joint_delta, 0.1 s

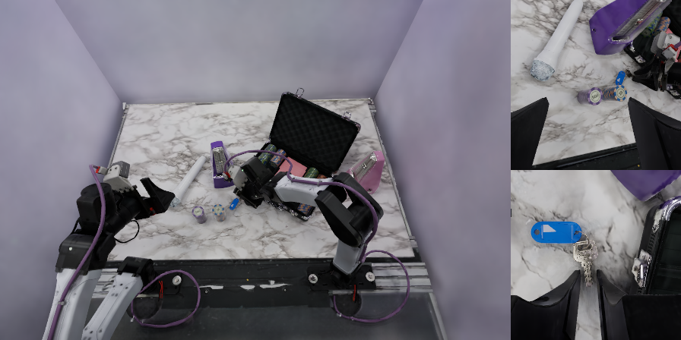R joints 43 102 56 -10 -11 -17, 269 -12 18, 25 52 -82, 90 -44 -1, 16. L joints -8 29 43 -43 10 -26, 197 237 216, 82 -28 -50, -3 -89 45, 84. Camera -124 -47 905, 50 1 -86, -2 -100 -2

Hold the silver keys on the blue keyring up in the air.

R500500500500500500497
